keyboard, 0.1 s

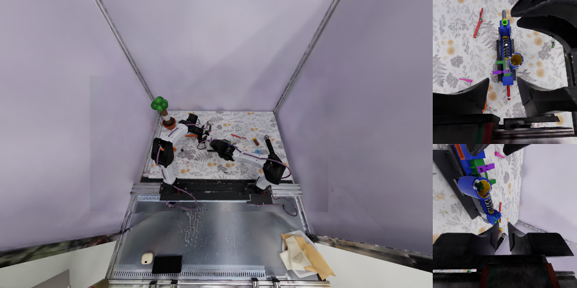R 57 810 487, -10 57 82, 11 -81 58, 24. L -65 834 533, 81 58 -2, -4 1 -100, 69. Camera 972, 0 87 50, 100 0 0

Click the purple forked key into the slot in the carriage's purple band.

R> x1 L> d3 f2 w2 q1 x1
